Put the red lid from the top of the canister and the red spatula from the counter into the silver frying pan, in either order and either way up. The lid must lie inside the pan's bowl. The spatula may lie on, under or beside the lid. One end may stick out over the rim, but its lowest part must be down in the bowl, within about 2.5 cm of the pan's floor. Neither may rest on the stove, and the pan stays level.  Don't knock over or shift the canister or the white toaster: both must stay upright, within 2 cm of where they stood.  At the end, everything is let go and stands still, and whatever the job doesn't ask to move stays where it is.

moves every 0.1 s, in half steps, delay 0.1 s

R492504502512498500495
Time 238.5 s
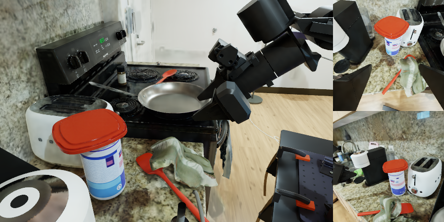C530 R515558346425565516522502597086

R482510505524494504495
R470516509540490505494
R463520512551488507500
R458522513559484508492
R455526514562484507500
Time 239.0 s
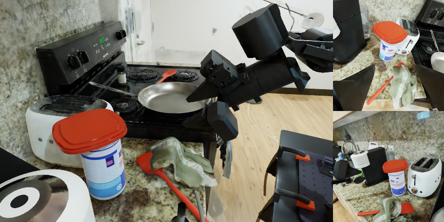C530 R509562347421555527514474596074

R454524515565484507494
R453524513565486507500
R453524513566484510493
R453524513564484508500
R453524513565484507493
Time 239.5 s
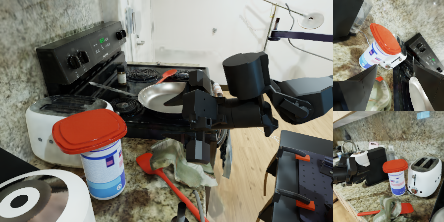C530 R497569351413530538505427569064

R453524510565484507500
R453526513565484507492
R455522511564484508500
R458520509557484508493
R464520507551486507500
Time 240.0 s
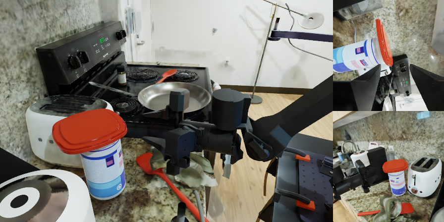C530 R485575354406503533504402521052

R475516505536490504493
R482510502527494503500
R490502501513498502500
R496502499
hold
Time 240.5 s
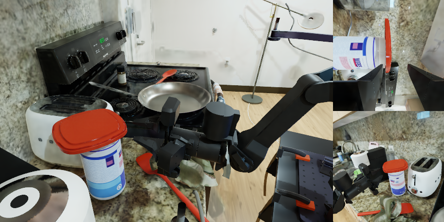C530 R480578355404493526507400497045

hold
hold
R485504505
R468508508
R462508511499500502492
R463504509499498502492
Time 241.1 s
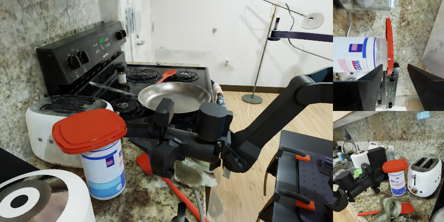C530 R475580356404493526507400497041

R468500508500498500491
R471500507
R483502503500500500463
R494500501500502500472
R500502500500500500483
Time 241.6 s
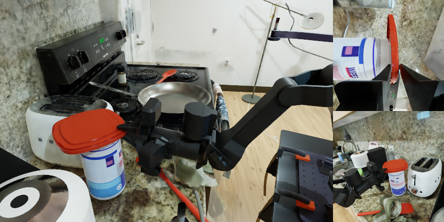C530 R470580358404492526507400497013

R500502500500500500490
R500502500500500500490
R500504500498500499490
R500504500
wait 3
R500478500
R500452500
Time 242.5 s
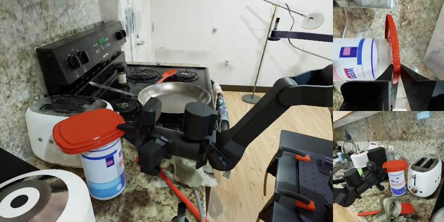C530 R470579358404493526507400498009

R499412502
R500386500502500501491
R505384511502504501491
R511400524502506501491
R524430554500512500491
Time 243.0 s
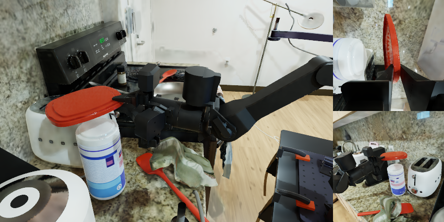C530 R469559359404494526506400498009

R536454581499518497491
R548476608498524496491
R554484619498528496491
R558492627496530495491
R558494627496530495491
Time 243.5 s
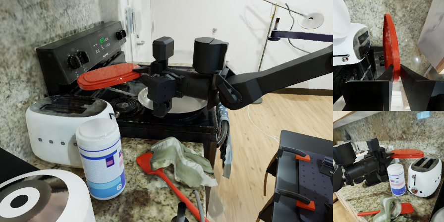C530 R480551383410499544501400498009

R560504623494528491491
R563508623492528487491
R562518620485528483491
R562524620483528482491
R558522608484524485491
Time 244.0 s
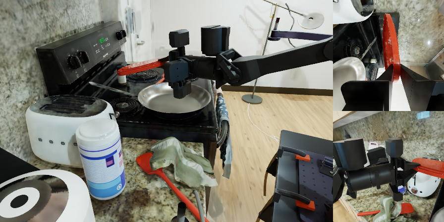C530 R495555415425513565489401508009

R551520593485522486491
R537512567490516489491
R525504545494510494491
R512500522498504496491
R504496508
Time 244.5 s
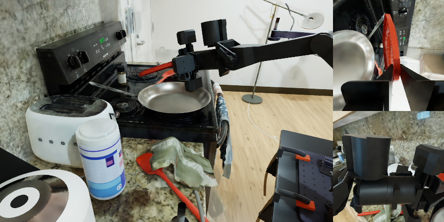C530 R506561433437528573481404521009

R499494502
R499494502
R500492500
R500492500
hold
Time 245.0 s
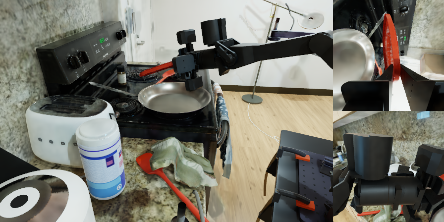C530 R506560433438528573481404521009

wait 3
R503514517497502498491
R507528536492504495491
R510538547488506492491
R509548552485506490491
R508546553485504490491
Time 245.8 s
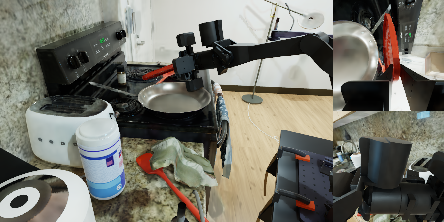C530 R507566440441535573477406526009

R508546553485504490491
R510546554485504490491
R511548553485506490491
R509548552486504488491
R510548550486504488491
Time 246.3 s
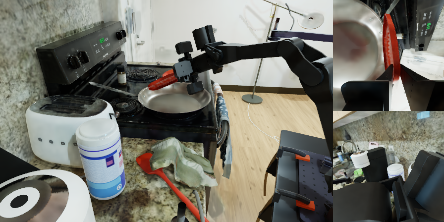C530 R510579455449550570470414541009

R516550527483504489491
R521552504482502488491
R519550482480500487506
R520548473478500486500
R521560471475500484514
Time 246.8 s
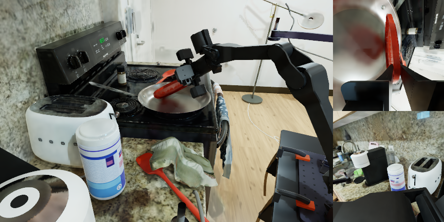C530 R514587457454562564464422551010

R519564474474500481507
R513562480476500482513
R509546487480500487507
R506548487483500489512
R505546492485500490506
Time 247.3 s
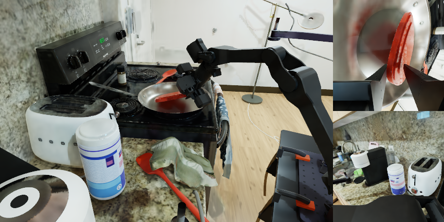C530 R518603450466581548454441566031

R510534488490500493507
R513526480493500496500
R515516477
R515506477
R509500487
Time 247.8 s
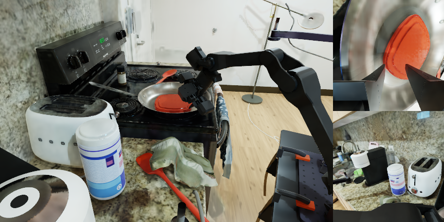C530 R521608446468584544452446569036

R505502496
hold
hold
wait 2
R496478488499494497500
R489456476498486496500
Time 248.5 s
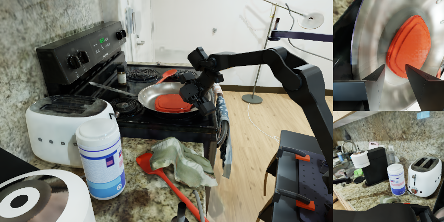C530 R522608445468584543451446569036

R486438445499472494500
R484436418497462493500
R494458386498450492505
R499476367498442492505
R502492358498440489505
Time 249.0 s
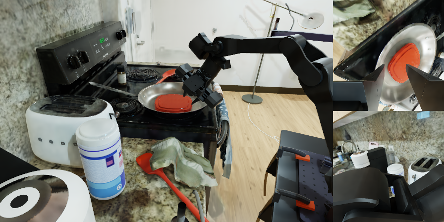C530 R520595426461587531430450551040

R504498359498440489500
R506506356498440489500
R508512357497440491500
R507520359497440491500
R507528361498438492500
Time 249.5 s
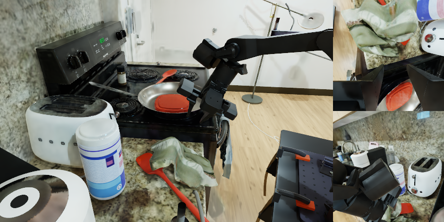C530 R521595391458591507410458509042

R508542364499440490500
R510548365498442489500
R503564375498446489500
R500576383498450492500
R496584404499458494500
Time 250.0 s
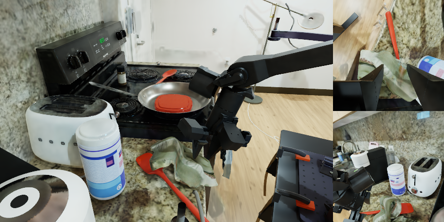C530 R523606357467594486414465464042

R494584422498466496500
R494566451499478497500
R496546466499484497500
R497520486500494500500
R499508497
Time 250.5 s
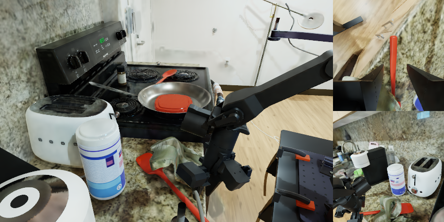C530 R522622342474594479423467446042

hold
hold
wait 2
R493518496500498500500
R487538491
R485546490501498498492
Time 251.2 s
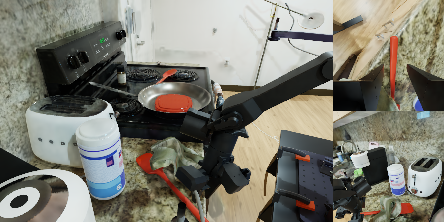C530 R521626341474594479424466445042

R488542492500498500492
R492534495500500500482
R493528496500500500493
R495514497500500500470
R498504499500500500484
